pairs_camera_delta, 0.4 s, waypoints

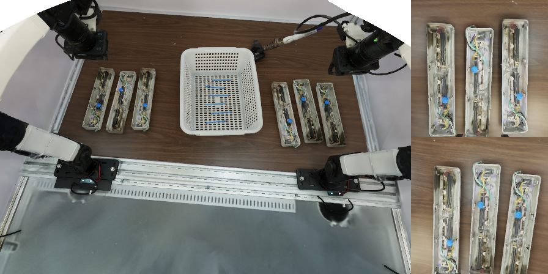R 373 -188 669, -4 9 100, 100 -7 4, 29. L -303 -233 680, 0 8 100, 100 5 0, 25. Camera 776, 1 -40 -92

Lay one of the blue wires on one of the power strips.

R: position x=-107 y=-9 z=+11 rotation rx=+1.5 ry=-12.0 rz=-30.3 grip=-1 | L: position x=+0 y=+0 z=+0 grip=-1
